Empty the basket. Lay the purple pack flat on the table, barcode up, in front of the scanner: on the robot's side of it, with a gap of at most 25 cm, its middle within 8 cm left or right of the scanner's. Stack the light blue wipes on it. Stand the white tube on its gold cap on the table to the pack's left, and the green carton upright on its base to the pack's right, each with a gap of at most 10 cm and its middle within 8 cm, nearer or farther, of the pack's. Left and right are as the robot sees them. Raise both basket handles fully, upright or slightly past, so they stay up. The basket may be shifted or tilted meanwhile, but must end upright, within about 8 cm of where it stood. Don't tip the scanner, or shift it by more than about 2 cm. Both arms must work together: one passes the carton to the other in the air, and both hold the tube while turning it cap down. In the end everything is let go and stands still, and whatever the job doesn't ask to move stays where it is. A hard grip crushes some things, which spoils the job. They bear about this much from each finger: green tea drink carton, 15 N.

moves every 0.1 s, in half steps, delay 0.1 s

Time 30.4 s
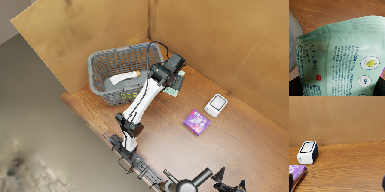C563 R597740262555503584582517446101 L535707363531589534585490449071

L620640447475532526500
L613644448480528526500
L607646448483526526500
L599656448487522528500
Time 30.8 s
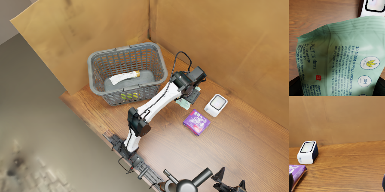C563 R597740262555503584582517446101 L554724352527594520575492434071

L591662452492518529500
L576672455494514532500
L565678462500510533500
L546672474504506531500
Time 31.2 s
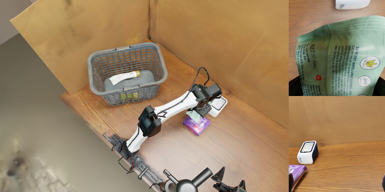C563 R597740262555503584582517446101 L570745342521597513567496425071

L530664483507504531500
L512642495506500527500
L500624503506498524500
L491604508505498520500
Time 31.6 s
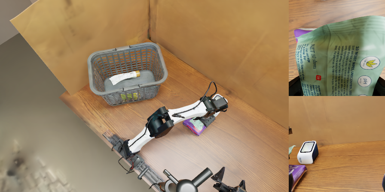C563 R597740262555503584582517446101 L576763338514598514564502423071

L488590508504498516500
L487578507504498516500
L484570506502498517500
L486562505502498514500
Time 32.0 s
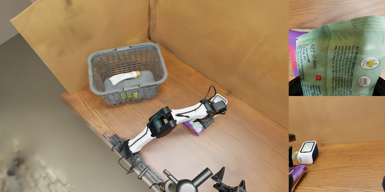C563 R597740262555503584582517446101 L576768339513598516565504424071

L486560505502498514500
L486556505502498514500
L488550505502500514500
L488550505502500514500
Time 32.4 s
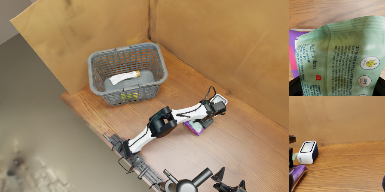C563 R597740262555503584582517446101 L576769339512598516565504424071

L488550505502500514500
L489544502501500513500
L491528502501500507500
L497510503
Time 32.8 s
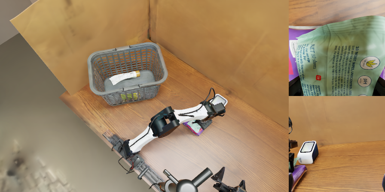C563 R597740262555503584582517446101 L575775339507598516564508424071

L497504503
L496502501
L497504500
L497502500
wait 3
L499498501
L499496501
L499474501500500500517
